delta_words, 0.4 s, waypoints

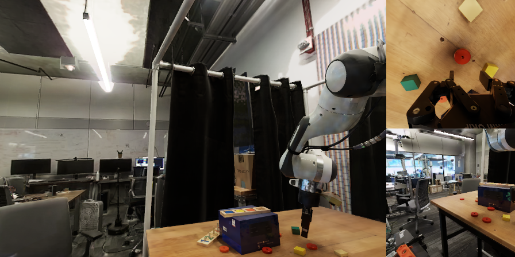R 440 315 812, -17 98 9, -56 -2 -83, 50. Camera 370, 0 -15 99, 100 3 0

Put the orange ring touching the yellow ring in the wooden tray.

R right 18 down 28 near 8 tipaway 2
